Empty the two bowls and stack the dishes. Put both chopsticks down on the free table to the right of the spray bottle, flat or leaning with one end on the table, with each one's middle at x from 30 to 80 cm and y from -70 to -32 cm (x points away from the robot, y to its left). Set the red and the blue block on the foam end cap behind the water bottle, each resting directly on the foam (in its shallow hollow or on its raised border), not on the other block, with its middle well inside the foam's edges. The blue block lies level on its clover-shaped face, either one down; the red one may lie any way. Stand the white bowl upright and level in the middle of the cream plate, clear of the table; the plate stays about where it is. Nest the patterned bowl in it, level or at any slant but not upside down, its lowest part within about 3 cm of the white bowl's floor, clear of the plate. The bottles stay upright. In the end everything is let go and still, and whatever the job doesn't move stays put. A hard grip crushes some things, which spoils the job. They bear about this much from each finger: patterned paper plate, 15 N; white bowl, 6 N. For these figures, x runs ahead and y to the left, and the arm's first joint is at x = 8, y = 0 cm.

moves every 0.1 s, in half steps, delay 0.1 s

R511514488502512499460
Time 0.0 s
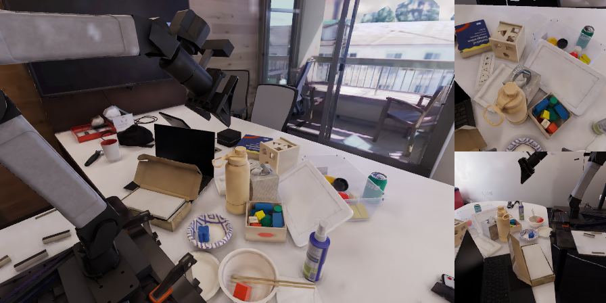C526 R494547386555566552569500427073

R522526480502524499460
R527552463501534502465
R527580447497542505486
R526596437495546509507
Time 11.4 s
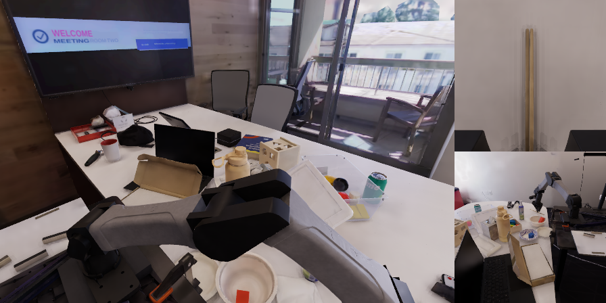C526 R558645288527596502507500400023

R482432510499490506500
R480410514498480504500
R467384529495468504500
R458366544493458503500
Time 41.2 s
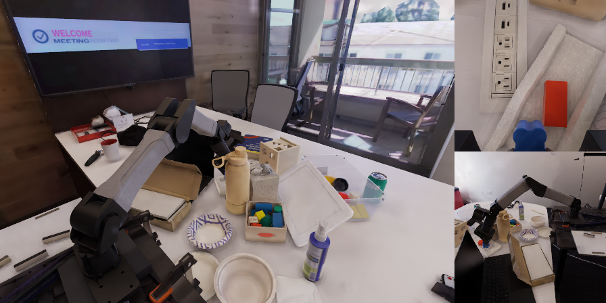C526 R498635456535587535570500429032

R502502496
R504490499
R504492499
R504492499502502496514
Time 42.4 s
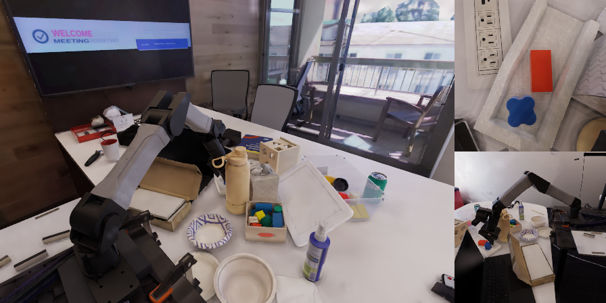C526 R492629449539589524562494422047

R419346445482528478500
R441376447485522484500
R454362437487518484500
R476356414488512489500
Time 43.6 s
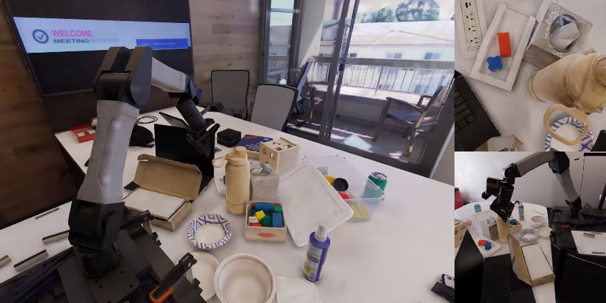C526 R479591426546588508554479419047

R514434391488492504500
R517436388490494503500
R518444392490494500500
R515462392490496500500
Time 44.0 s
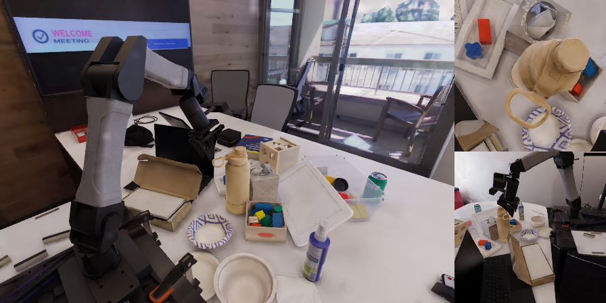C526 R482587412543590504556477421047

R515476392489496499500
R516490399490498498481
R521498408493500495481
R523504424499502493492
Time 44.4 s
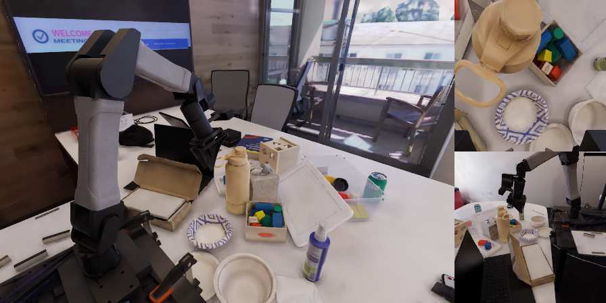C526 R484589395540592495556471423027

R526510430500504490508
R528516436501504489500
R529520440500506487500
R530522442499506486500
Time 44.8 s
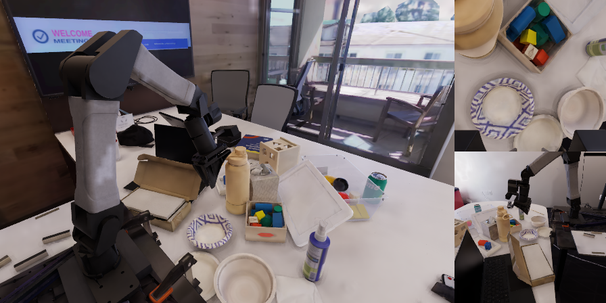C526 R486597382537592488554468422027

R534524444499506483500
R536526443498504481500
R539528443496504483500
R539528443496506483500
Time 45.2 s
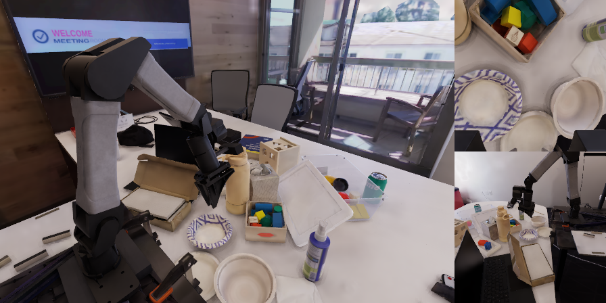C526 R487606372536592483551465421027

R540530444495506484500
R531520459493502485500
R525520461493502488500
R523518465493500488500
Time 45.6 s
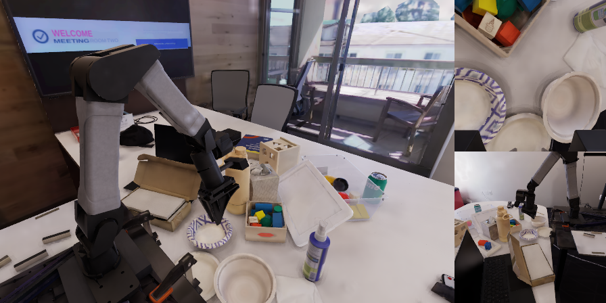C526 R490613364536591479547463420027

R522518461491502489500
R521514462490502490500
R519510469492502491500
R518504475492500491500
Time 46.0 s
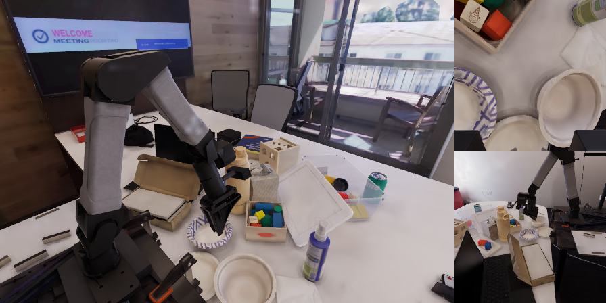C526 R491618359536590476546461420027

R517502476492500491500
R515502477492500491500
R514502476494500492500
R514500476494500492500
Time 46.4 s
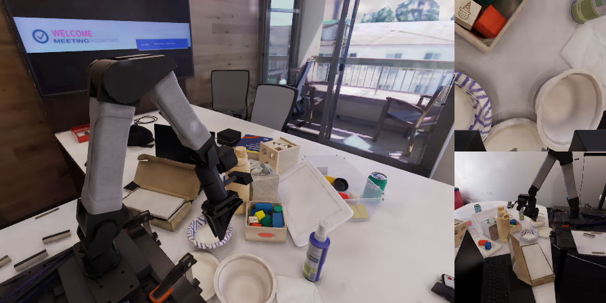C526 R492621357536590475545460420027

R514500476494500492500
R513496481494500492500
R511492486494500492500
R510488487494500492500
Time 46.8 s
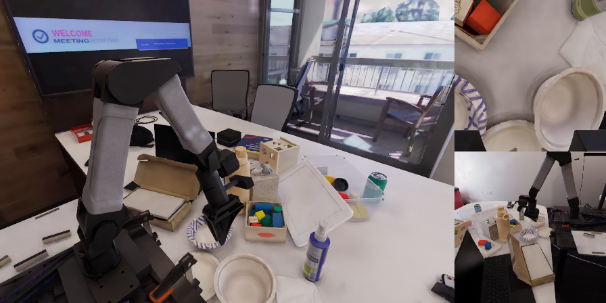C526 R492623356536590475545460420027

R511486488494500492500
R511486488494500492500
R511486488494500492500
R510486490494500492500
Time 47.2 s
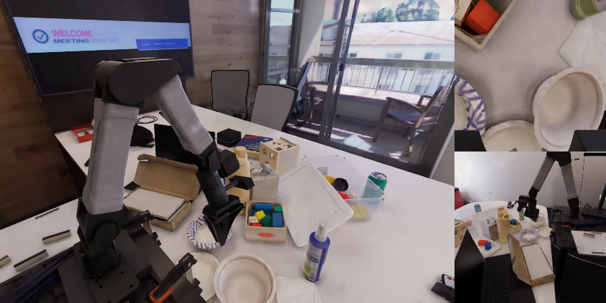C526 R493623355536590474545459421027

R506488492498500494500
R505490496
R502492499
R504492505
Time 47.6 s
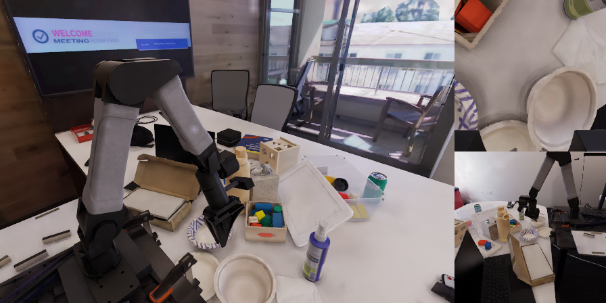C526 R493622354537588471544456422027

R505492506
R504494505
R501498504
hold
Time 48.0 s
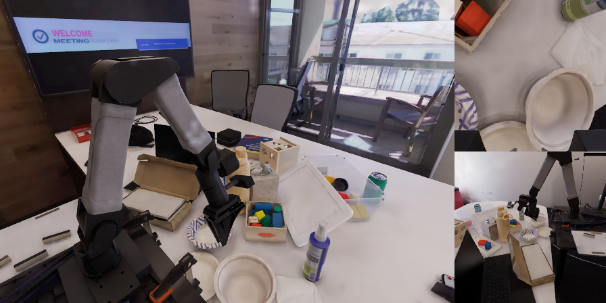C526 R494621354539588472544456422027

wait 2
R514524499502498499500
R526544494503498497500
R528548493
R517558486
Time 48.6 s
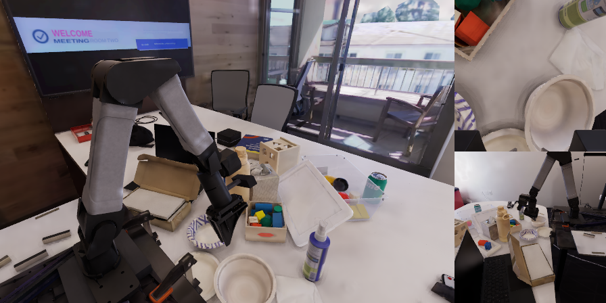C526 R497623354541587474542456420027

R507556484498496504500
R506554485497496505500
R503548485497498505500
R500540490498498507500
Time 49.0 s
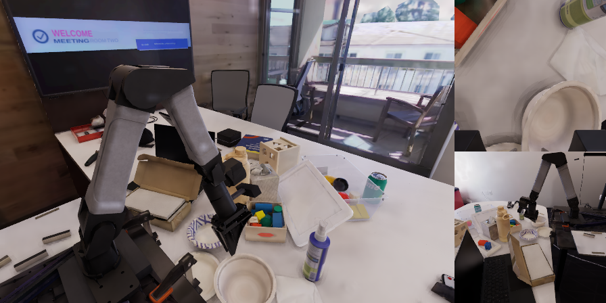C526 R499629352542587473542456421027

R499534493
R498534491499498506500
R495536491498500507500
R494538489498500507500
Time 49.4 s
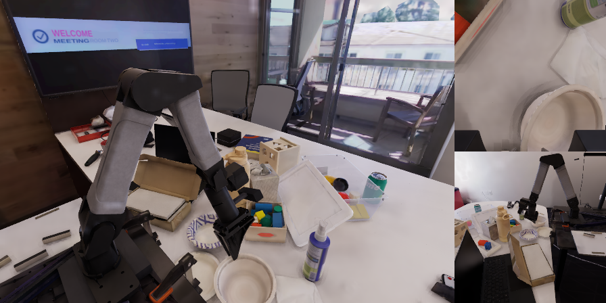C526 R501631351542587473542455421027

R492538491498500510500
R494532492499498508500
R493526495498498507500
R494520499499498506500
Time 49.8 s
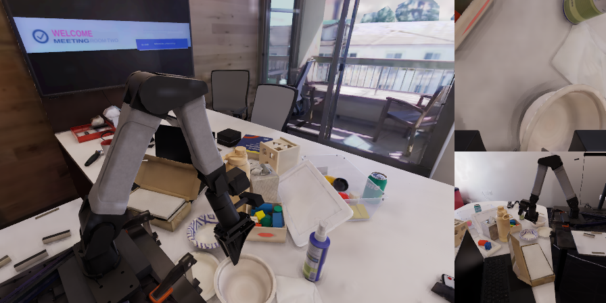C526 R501634349541587472542455421027

R493520501501498507500
R490520500499498508500
R489520499499498508500
R490516500501500507500
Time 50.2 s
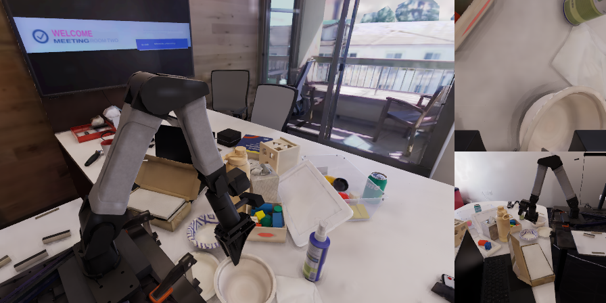C526 R501635349541587472543455422027

R495510504
R502504506
R503502503
R504500505
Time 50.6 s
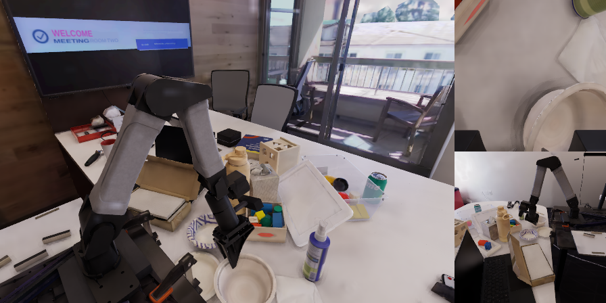C526 R500637349538588472544456422027

R505498503
R505498503
hold
hold
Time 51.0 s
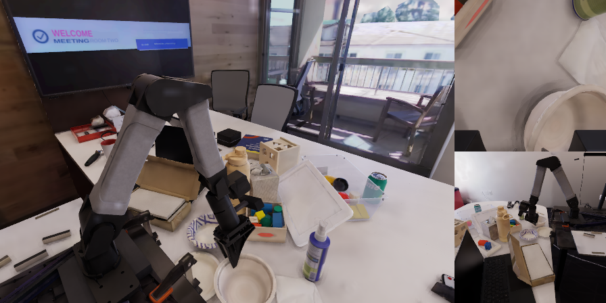C526 R500637349539588473544457421027

hold
hold
R499500498499500498481
R499500498499500498481
R499500498499500498491
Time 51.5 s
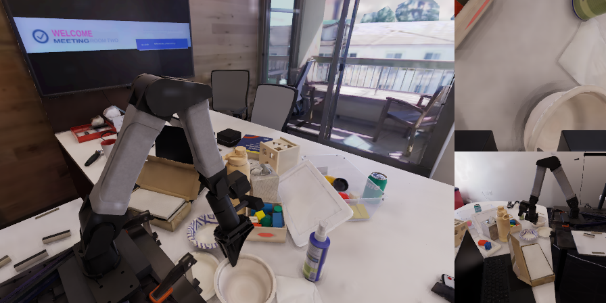C526 R500637349539588473544457421012

hold
R488476492495502504500
R476452483492502509500
R472430500494504505500
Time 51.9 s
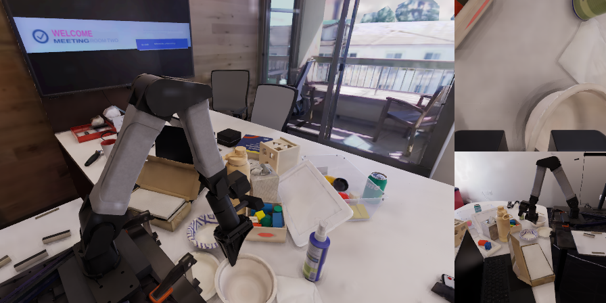C526 R500636349538588472544456422008

R472412523500506497500
R460426546502506496500
R443446557
R431464558
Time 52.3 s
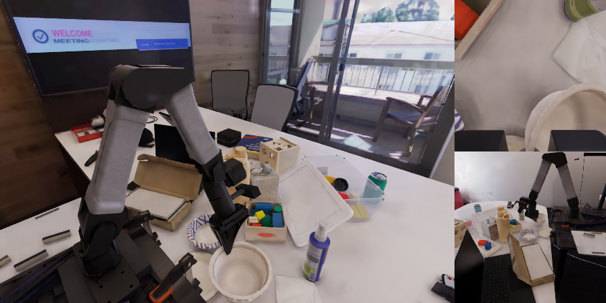C526 R496627353538589474544458421008

R428470551494506499500
R426470542495508497500
R427472534498508494500
R449474516498508494500
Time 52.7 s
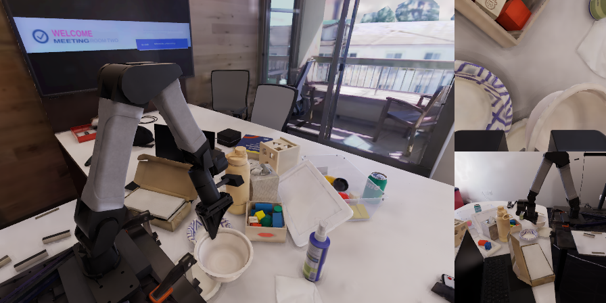C526 R485626364537589474546458422008

R453474502498508494500
R455476493498508494500
R451478488498504494500
R453480484496502495500
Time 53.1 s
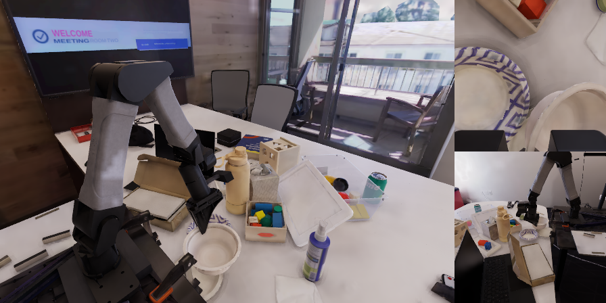C526 R478625367538589475544459420008

R457482478495502497500
R465484477495504497500
R468484477495502497500
R471484477495502497500
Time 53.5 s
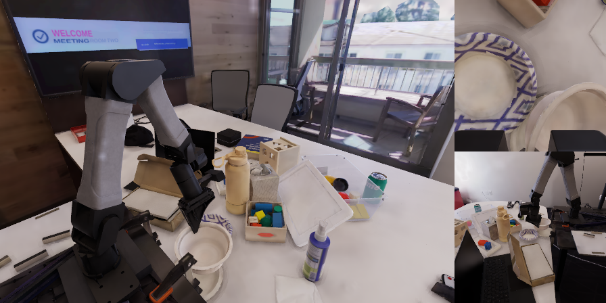C526 R473625367538589475544459420008

R472484479495502497500
R474484480495502497500
R474484480
R480484478
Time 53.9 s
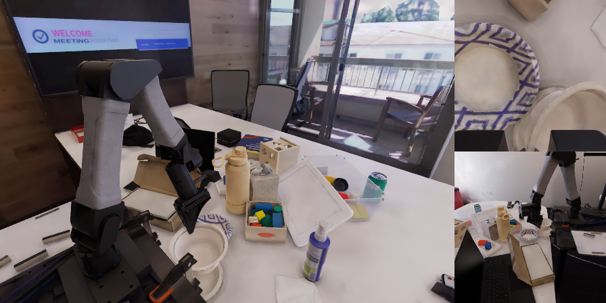C526 R470625367538589474544458420008

R485484479
R491484479
R492484481
R492484481
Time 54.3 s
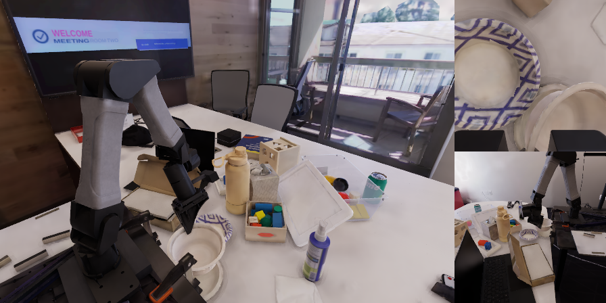C526 R469625367538589474543458420008

R492484481
R493486485
R496492488
R498496491
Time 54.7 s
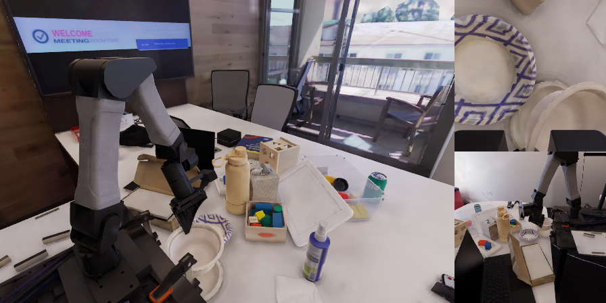C526 R468623365538588473543457421008

R501498494
hold
hold
R501500504
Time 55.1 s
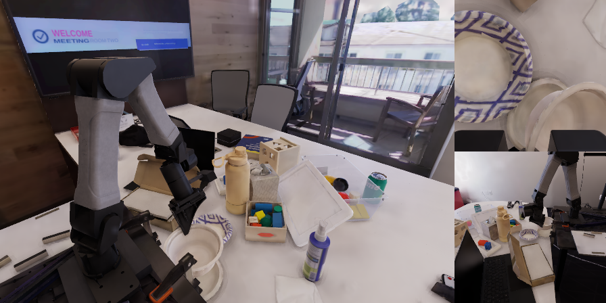C526 R468622364539588472543456421008

R501500504
R501500504
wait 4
R504518515509500498500
R506534523515500496500
R502552519513500497500
R498566510510498497500
R493566498504498499500
R492558491501498502500
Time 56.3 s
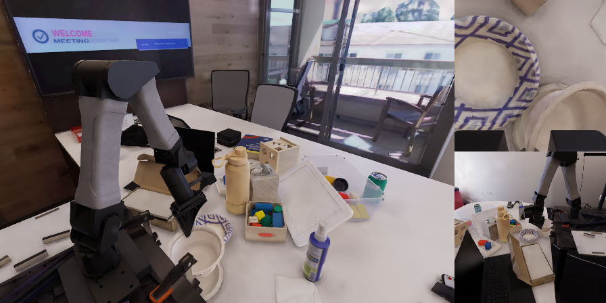C526 R468627365541588475542458420008

R498546494
R502540496
R502534490
R500528484500500503500
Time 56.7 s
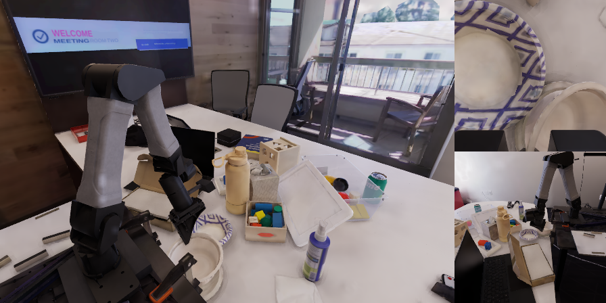C526 R467632364541588476542458420008

R499524486
R499522486
R500520487
R499520486
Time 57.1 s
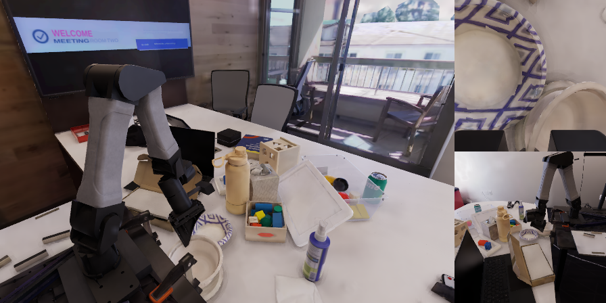C526 R467633363541588476542459419008

R500520487495500504519
R500518487495498504519
R489496483492500506512
R480472478488502507500
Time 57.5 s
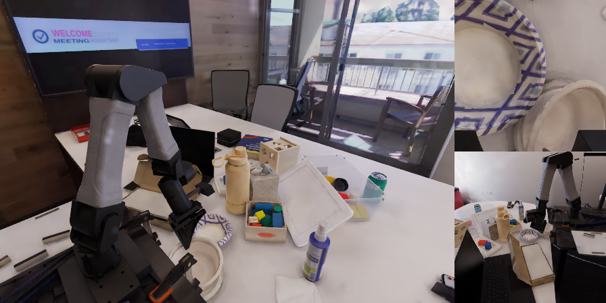C526 R467634363541588476542458420029

R480460501498496510500
R486450530510490512500
R499466562527484517500
R508484579536478525500
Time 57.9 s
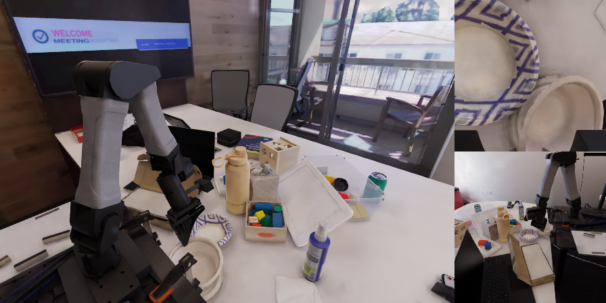C526 R466629363540589477544460419029

R525494565539476532500
R545494556546474535500
R566480537551478528500
R572470522552478522500
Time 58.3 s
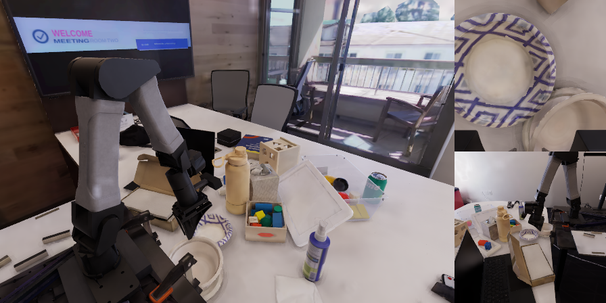C526 R470628367527596492552478418029

R569466506551478518500
R560470498544476516500
R540480501536476512500
R533484509532476510500
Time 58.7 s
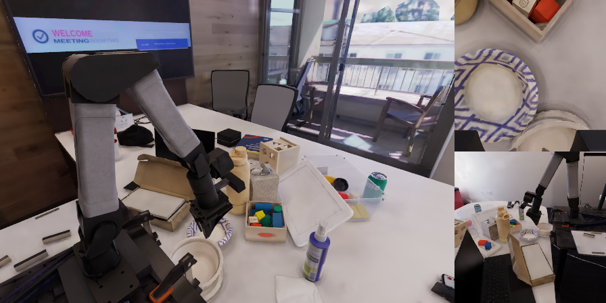C526 R482623363520597512554499416029

R535484515531480506500
R542482517529484504500
R544482513527486501500
R531488516520486502500
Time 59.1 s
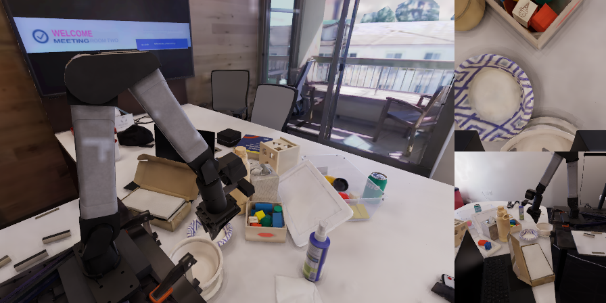C526 R486622362515596524557511419029

R518500516515488503500
R513508516512490506500
R514514514511492507500
R520514515511494504500
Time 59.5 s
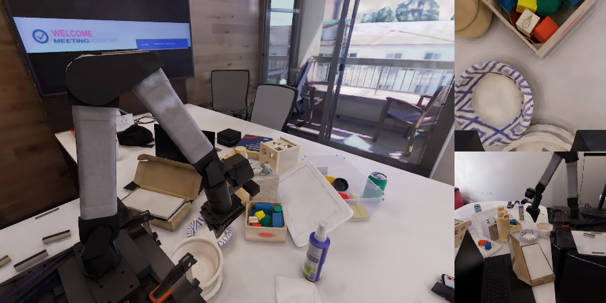C526 R489622362513595529560515421029

R524512517511494501500
R524510517512496498500
R524506517510496497500
R524502517510496497500
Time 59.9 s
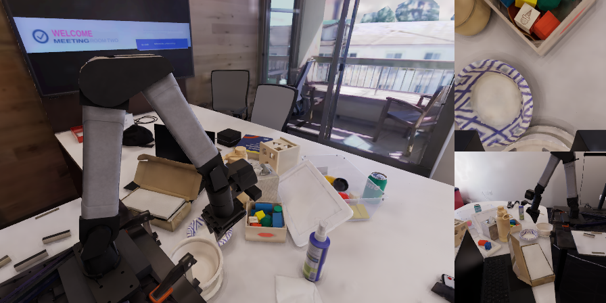C526 R489624362510595530560518422029

R522500518510496497500
R523500515507496497500
R521500516507496497500
R521500516507496497500
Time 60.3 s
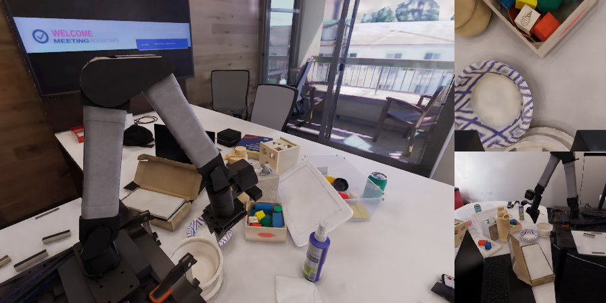C526 R489624362510595531560519422029

R517500512507496497500
R511500507
R505500503
hold
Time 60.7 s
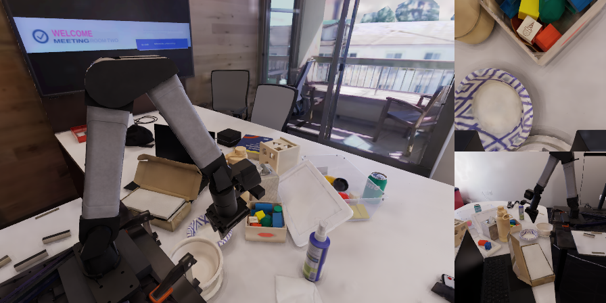C526 R492624364511593534561520424029

hold
hold
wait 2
R510522510500502497500
R522544521503502495500
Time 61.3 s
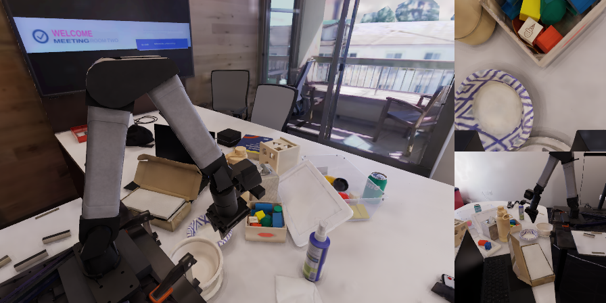C526 R492625364511593534562520424029

R523556525
R519554526502504496500
R517544527502504496500
R517540530502504496500
